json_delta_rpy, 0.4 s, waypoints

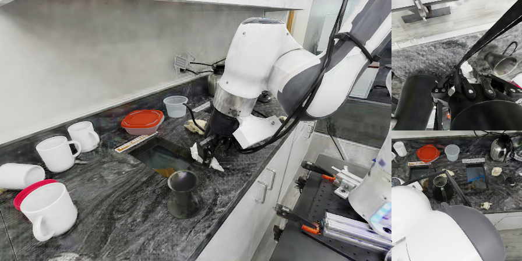R 385 247 68, 25 10 -96, 16 98 14, 36. Camera 143 576 401, 58 -65 -50, -76 -65 -4

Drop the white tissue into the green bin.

{"arm": {"position": {"x": 153.7, "y": 17.7, "z": -1.8}, "rotation": {"roll": -4.6, "pitch": 4.4, "yaw": -3.8}, "grip": 0.00}}
